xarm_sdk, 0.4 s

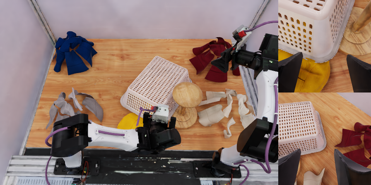R 390 -293 289, 66 66 -34, 70 -71 -1, 60. L 183 -59 101, 88 -21 -42, -20 -98 7, 79. Camera -170 13 951, 51 3 -86, 2 -100 -2
right.set_servo_cartesian([390.3, -293.2, 289.3, -178.0, -70.0, 42.9])
right.set_gripper_position(594)
left.set_servo_cartesian([182.8, -59.3, 101.0, 171.0, -64.9, -3.6])
left.set_gripper_position(778)

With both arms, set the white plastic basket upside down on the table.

right.set_servo_cartesian([390.4, -293.4, 289.2, -178.1, -70.0, 42.9])
right.set_gripper_position(596)
left.set_servo_cartesian([192.4, -46.0, 85.1, 182.7, -66.2, -10.3])
left.set_gripper_position(779)
